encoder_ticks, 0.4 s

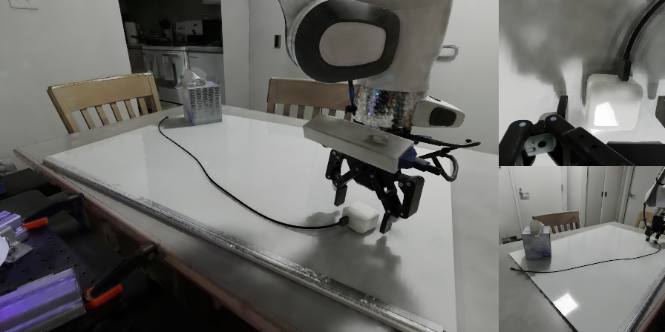R joints -18 36 -18 -119 26 151 -40, 451 -349 19, 0 2 -100, 31 95 2, 84. Camera 35 -431 302, 72 54 -44, 60 -80 -1
1839,2461,1841,693,2342,3766,1596,84

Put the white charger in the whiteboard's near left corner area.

1856,2455,1827,677,2349,3782,1636,84
